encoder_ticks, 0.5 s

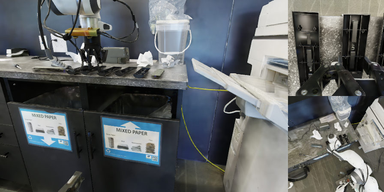R joints -3 49 18 -74 -16 121 18, 738 122 13, 0 0 -100, 2 100 0, 44. Camera 26 -262 149, 92 19 -33, 20 -98 1
2013,2610,2251,1210,1862,3430,2254,44

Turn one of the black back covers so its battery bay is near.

2013,2610,2251,1210,1861,3430,2254,57
